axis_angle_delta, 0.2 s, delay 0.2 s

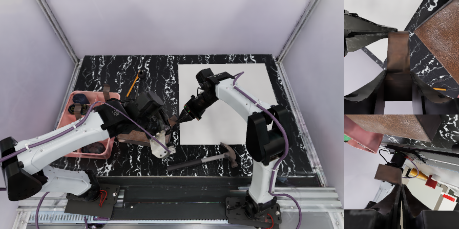R 278 -1 145, -23 64 -74, -56 -70 -43, 2. L 244 52 207, 32 -48 -82, -42 70 -58, 29. Camera -107 -28 852, 50 7 -86, 11 -99 -1

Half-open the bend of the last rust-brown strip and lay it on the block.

right position: -0.7 -0.5 -0.6; rotation: -0.40 0.72 -0.56 19.8; gripper: 0.0
left position: -0.5 -0.1 -0.1; rotation: 0.38 -0.63 0.68 4.1; gripper: 0.0
